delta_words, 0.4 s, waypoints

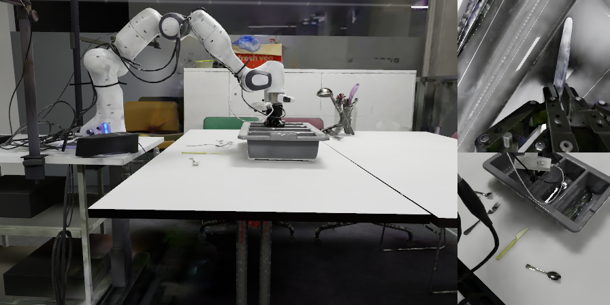R 202 230 1502, 1 100 -1, -47 1 88, 11. Camera 266, 0 18 98, 100 0 0

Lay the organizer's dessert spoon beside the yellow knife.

R up 40 tipaway 1 cw 24 tipleft 1 close 11
